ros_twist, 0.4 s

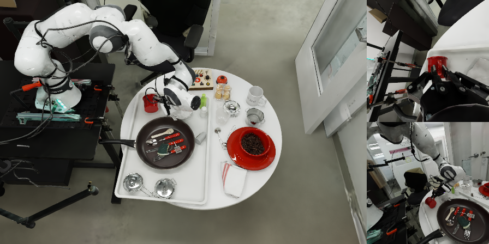R 439 72 102, -62 50 -60, 75 16 -64, 24. Camera 593 -792 1284, 0 52 -85, 100 0 0

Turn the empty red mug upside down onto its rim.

twist: {linear: {x: 0.001, y: -0.001, z: 0.002}, angular: {x: -0.02, y: 0.00, z: 0.00}}
gripper: {position: 0.024}
